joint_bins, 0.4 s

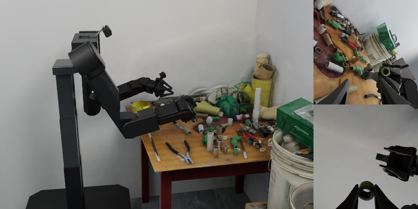R joints -30 -2 1 -75 -115 -70 72, 470 6 179, 5 98 18, -84 14 -53, 20. L joints -1 -7 -1 112 64 3 -40, 430 127 179, 82 -57 -8, -29 -52 80, 40. Camera 84 -1758 797, 13 93 -34, 99 -14 0

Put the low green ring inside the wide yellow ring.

128 128 127 128 129 128 129 37 152 130 119 72 177 47 129 104
